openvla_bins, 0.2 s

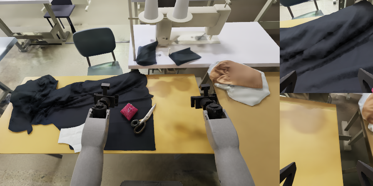R 364 24 834, 10 -32 94, 98 -11 -14, 89. L -192 19 843, -2 -34 94, 100 8 5, 89. Base. Head 0 58. Camera 834, -3 -55 -83

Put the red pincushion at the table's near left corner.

128 128 128 128 128 128 253 128 128 128 128 128 128 252 135 125 128 128 128
